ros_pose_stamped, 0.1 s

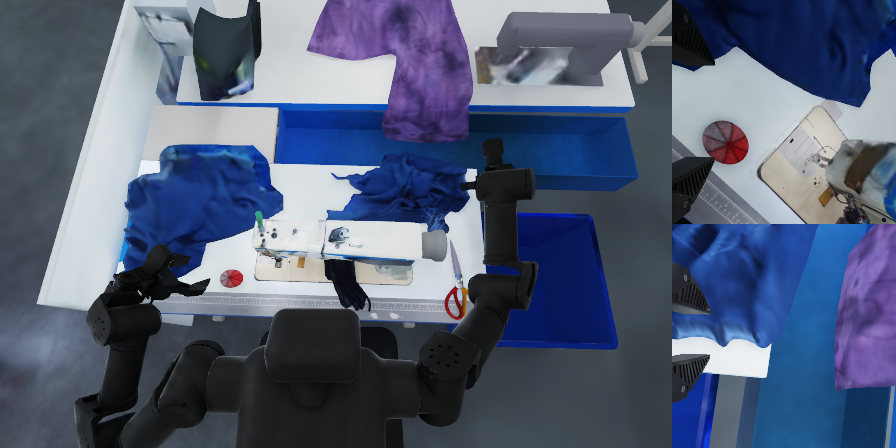R 583 -490 55, 36 5 -93, 10 -100 -1, 39. L 284 367 124, 36 -35 -87, -70 -71 -1, 84. Camera 68 -50 1209, 31 1 -95, 0 -100 -1
right_pose: {position: {x: 0.5826, y: -0.4901, z: 0.0545}, orientation: {x: -0.982, y: -0.047, z: -0.183, w: 0.016}}
right_gripper: {position: 0.0386}
left_pose: {position: {x: 0.2839, y: 0.3666, z: 0.1238}, orientation: {x: 0.892, y: -0.369, z: 0.242, w: 0.095}}
left_gripper: {position: 0.0845}

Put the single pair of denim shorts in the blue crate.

right_pose: {position: {x: 0.5847, y: -0.4893, z: 0.0507}, orientation: {x: -0.984, y: -0.039, z: -0.174, w: 0.010}}
right_gripper: {position: 0.0377}
left_pose: {position: {x: 0.2838, y: 0.3665, z: 0.1237}, orientation: {x: 0.892, y: -0.369, z: 0.242, w: 0.094}}
left_gripper: {position: 0.0852}
